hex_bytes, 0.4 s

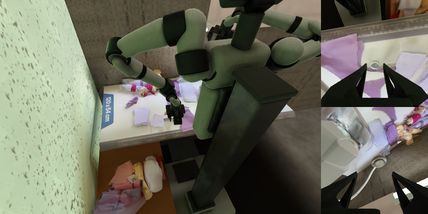R 312 388 874, -10 96 26, -88 -21 42, 89. L 82 719 624, 0 100 -1, -100 -1 -7, 42. Camera 741, 0 70 71, 100 0 0

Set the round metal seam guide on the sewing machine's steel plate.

80080080080080080003480380785B8008008008A6
